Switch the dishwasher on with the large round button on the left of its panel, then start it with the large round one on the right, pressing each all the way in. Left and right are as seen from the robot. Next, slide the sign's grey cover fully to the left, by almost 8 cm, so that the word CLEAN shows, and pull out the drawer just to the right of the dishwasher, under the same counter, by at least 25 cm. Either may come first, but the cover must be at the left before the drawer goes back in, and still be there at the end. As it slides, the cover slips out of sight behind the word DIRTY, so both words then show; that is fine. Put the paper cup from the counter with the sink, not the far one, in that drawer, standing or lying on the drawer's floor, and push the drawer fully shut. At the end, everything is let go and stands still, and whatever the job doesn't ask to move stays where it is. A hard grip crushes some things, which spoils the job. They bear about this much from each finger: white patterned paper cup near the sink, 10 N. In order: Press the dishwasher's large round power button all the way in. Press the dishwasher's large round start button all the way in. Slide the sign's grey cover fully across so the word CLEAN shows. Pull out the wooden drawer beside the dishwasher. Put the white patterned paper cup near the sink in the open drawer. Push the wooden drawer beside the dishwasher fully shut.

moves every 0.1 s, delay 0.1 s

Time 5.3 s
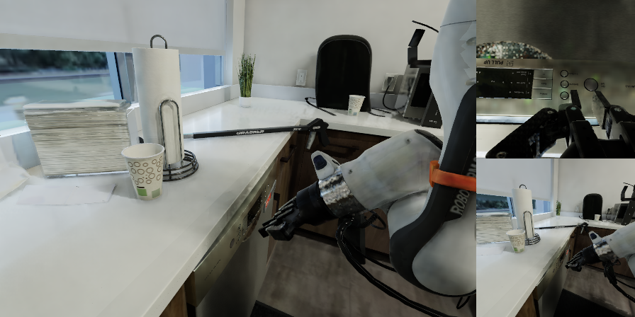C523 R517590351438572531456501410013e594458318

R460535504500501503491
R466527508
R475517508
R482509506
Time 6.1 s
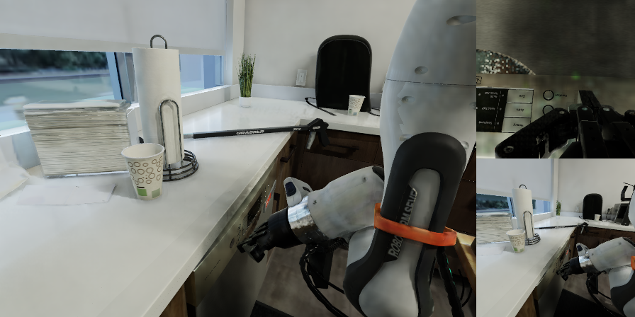C523 R506602351437571532456501410000e583472318

R494501502
R493501502
R492501502
R492501502
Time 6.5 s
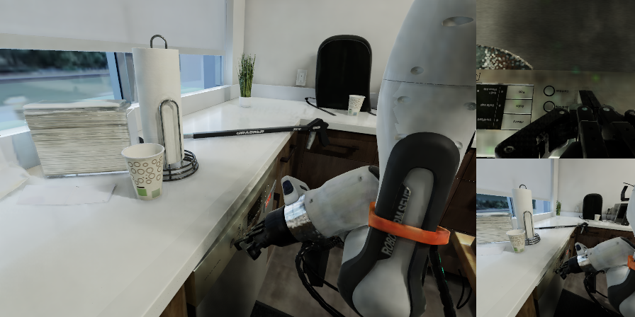C523 R504602352436570532455500411000e583472319

R493501501
R493501502e500499496
R492501502e500499495
R490500503
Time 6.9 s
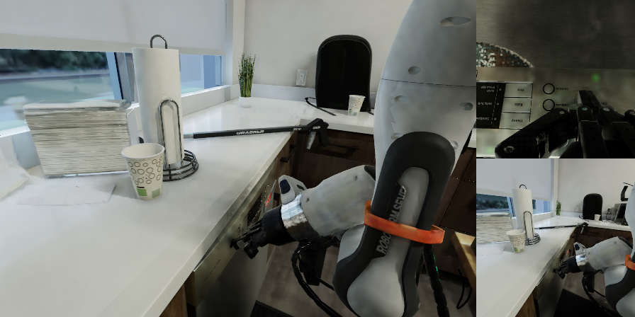C523 R503602353436570532455500411000e583473319

R488499504
R486497505
R484496506
R483495507
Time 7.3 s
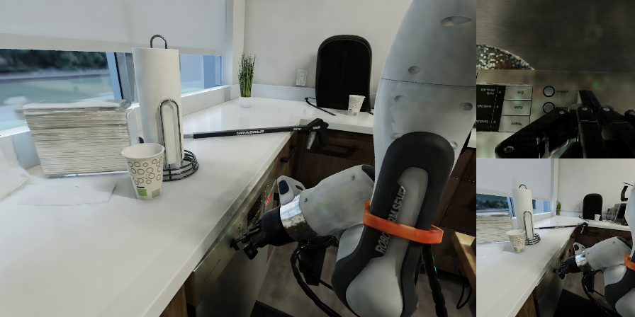C523 R503603353437571532455501411000e583473319

R483495507
R482494507
R482493507
R482493507
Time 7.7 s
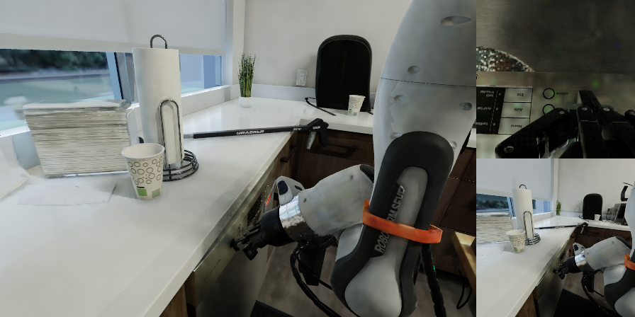C523 R503603353438571532455501411000e583473319

R482493507
R482493507
R482493507
R482493507
R494494503
R506494500
R524495507
R541496514
R548498534500499501500
R549499550499498501500
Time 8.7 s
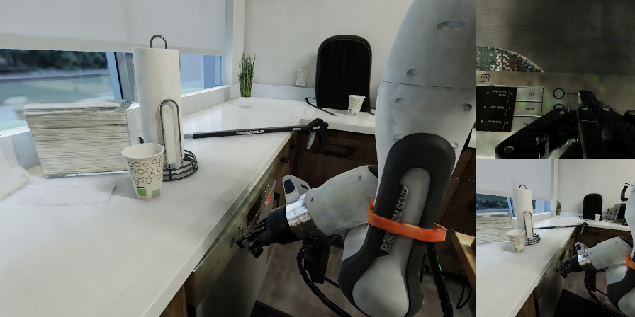C523 R507602356437570533455502410000e584473322

R545498562
R541498566498498502500
R538498565498498502500
R535499562498498502500
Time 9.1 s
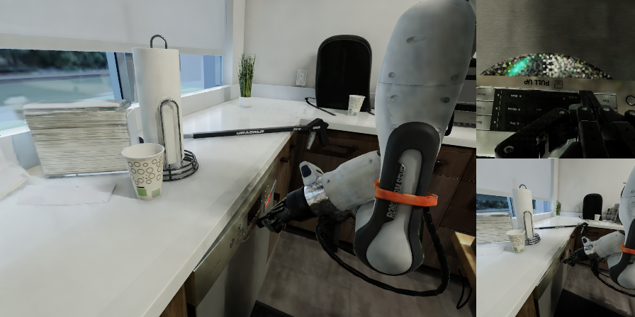C523 R520602376436569533457503410000e590473336

R531500561498498502500
R528501562498498502500
R528503563498498502500e540510547
R528505564497498501500e544512547
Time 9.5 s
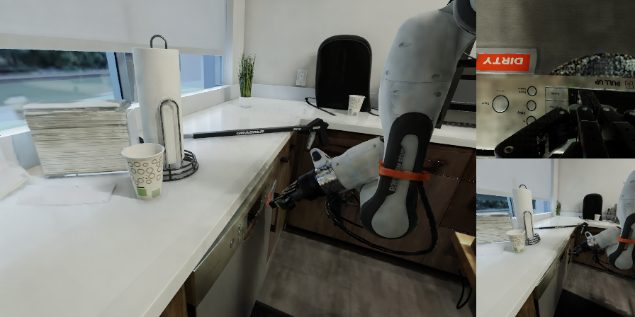C523 R530601397434567532458503409000e600474351

R523505560497498501500
R517505555497498501500
R499506538497498501500
R484508522497499501500
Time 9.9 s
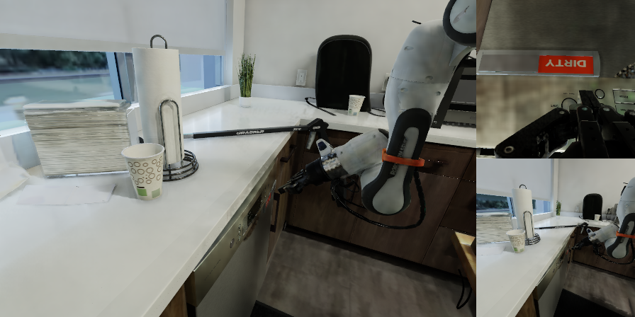C523 R539601417432566532459502409000e611477363

R479508506497499500500
R482508497497499500500e501507505
R490507494497499499500e503503503
R497505496497500499500
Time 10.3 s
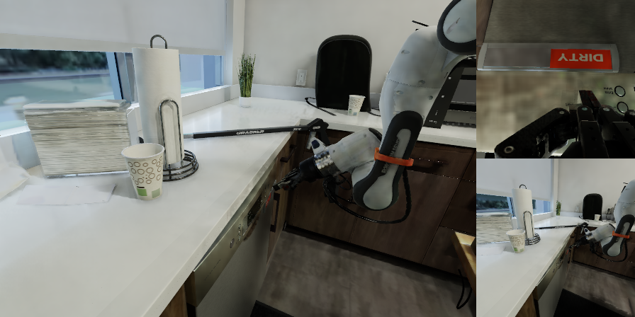C523 R534602421431565531460501408000e613481366

R502504498
R502503499
R499502499
R494500499
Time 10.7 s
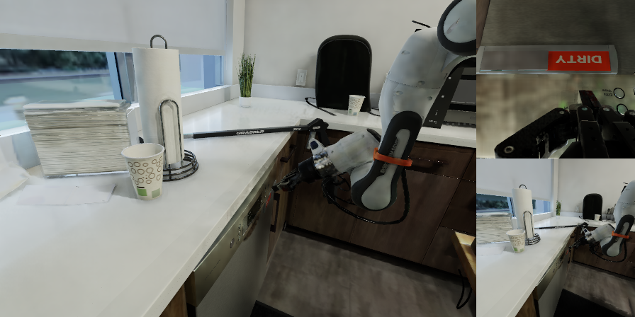C523 R534603421432566530459500409000e614481366

R492499500
R491498501
R492498501
R492499501
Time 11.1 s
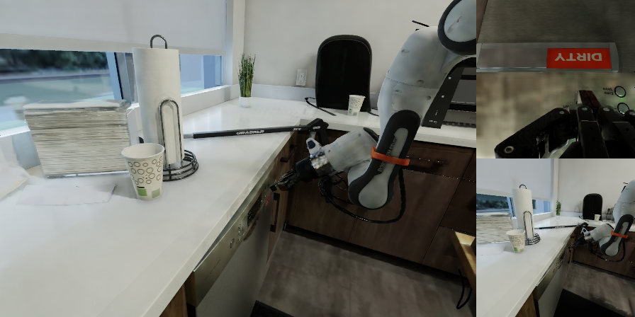C523 R532603422432567530460500408000e614481366

R493499501
R492499501e505501503
R491499502e505502503
R490499502
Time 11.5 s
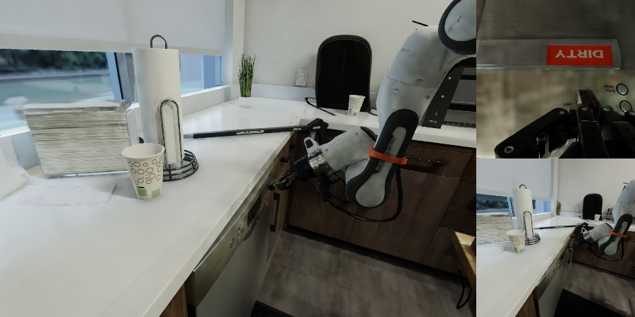C523 R531603422432567530460500408000e614481366

R488497502
R486497503
R486496503
R486496503
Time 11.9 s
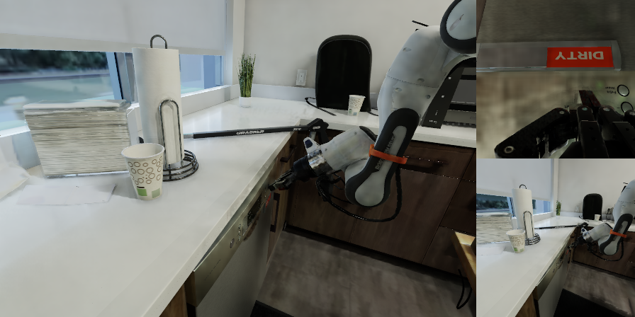C523 R531603422433568530459499409000e615481367

R486496502
R486495502
R486495502
R486495502
R486495502
R486495502
R497497500
R508498498
R521506505501502502500
R533514511502505502500
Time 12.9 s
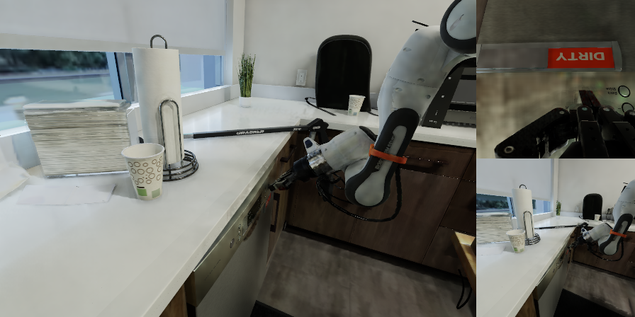C523 R532604423433568530459499409000e616482368

R537526525502511503500
R535535536502516503500
R525535538502517503500
R515531538503515503500e494539511
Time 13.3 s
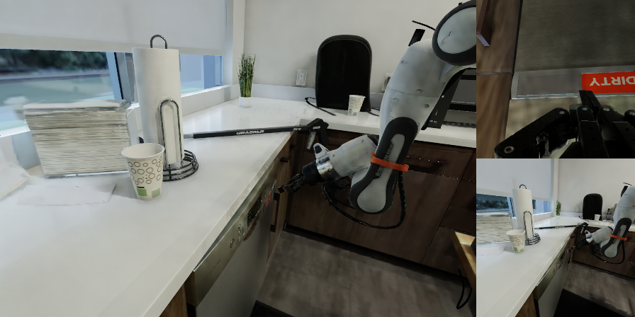C523 R543611431436567538448499415000e617487370

R501521533504510503500e496533509
R491513528503505503500
R489505519503502503500
R493502513
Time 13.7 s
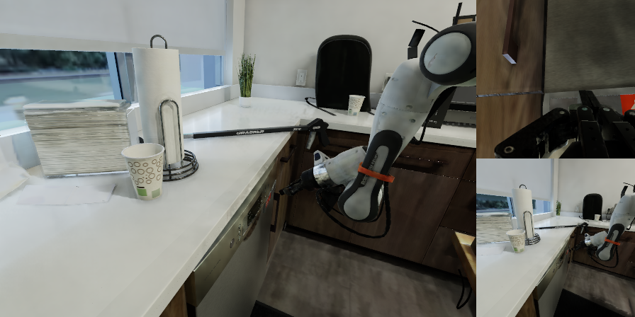C523 R544618439439565545440499420000e616495373

R497502507
R498502503
R499501501
hold
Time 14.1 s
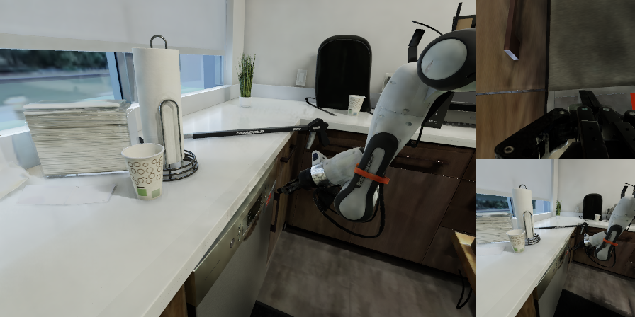C523 R543618442439564546439499421000e616498374

R497500501
R494499502
R492499503
R490499503
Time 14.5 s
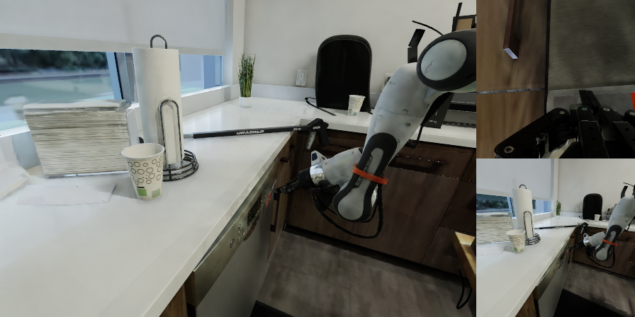C523 R542618442439564547439500421000e616498374

R490500503
R490500503
R487497493
R482493483
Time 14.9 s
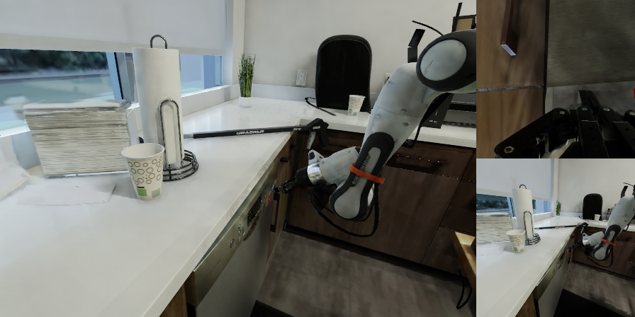C523 R540618443439564547439500421000e615498373

R476491471
R471489461
R468486455e474482480
R467484454e473481479
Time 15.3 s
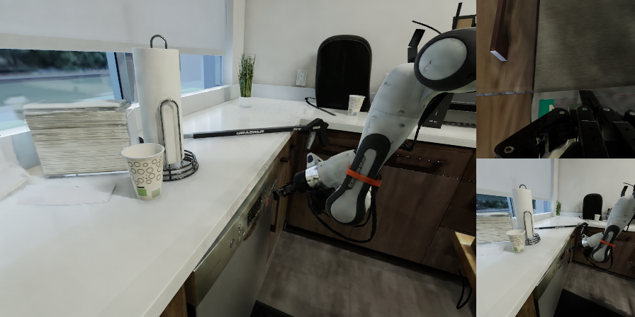C523 R538619438440565547438500422000e612498371

R466483455
R466483455
R467482458
R467482460
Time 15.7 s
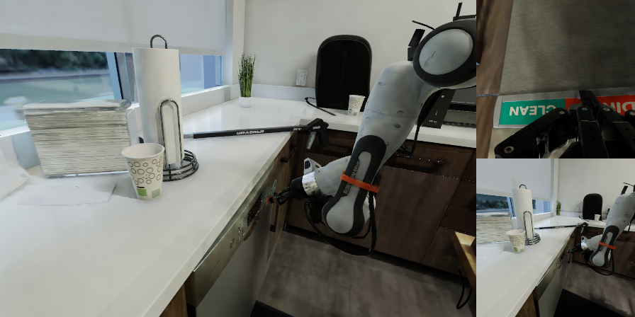C523 R533619426441566547437500422000e605495367

R471481471501497502500
R473480479501497502500
R476479485501496503500
R477478489502497503500
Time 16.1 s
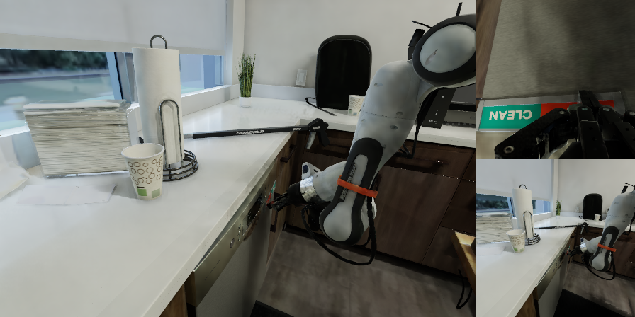C523 R531620420443567548437501423000e601495363

R477478490502496503500
R478478490501497503500
R478478490501497503500
R478478490501497503500
R490481489501497503500
R502484488501497503500
R521488492501497503500
R541493496501497503500
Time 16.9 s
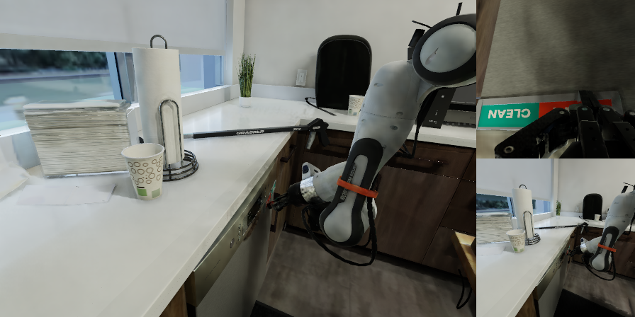C523 R531620419442566548437501422000e602495364

R547493510496504508540
R545492521491510513540
R537489532487515518540e553504530
R528486539485517521540e558507530
